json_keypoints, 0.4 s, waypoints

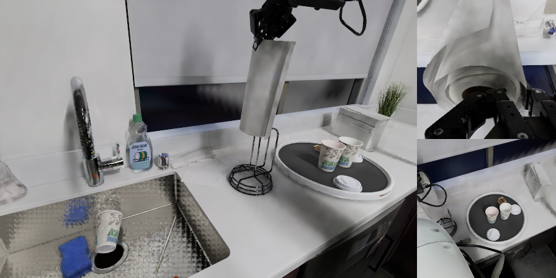R 654 191 468, 53 0 -85, -5 100 -3, 18. Camera 125 554 450, 85 -35 -40, -37 -93 5
{"arm": {"points": [590.1, 191.3, 569.5, 654.8, 172.0, 468.5, 652.8, 210.3, 467.2]}}

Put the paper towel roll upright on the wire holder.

{"arm": {"points": [581.6, 183.5, 491.6, 646.0, 173.2, 390.3, 645.0, 193.5, 389.7]}}
